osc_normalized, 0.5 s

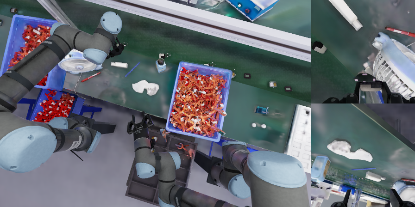R 186 109 170, 72 40 -57, -59 79 -20, 60. L 488 416 227, 7 49 -87, -87 46 19, 35. Camera 149 1 1008, 15 4 -99, 29 -96 0

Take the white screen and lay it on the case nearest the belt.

[0.000, 0.000, 0.000, 0.000, 0.000, 0.000, -0.37, 0.004, 0.003, -0.005, 0.000, -0.003, 0.005, 1.00]
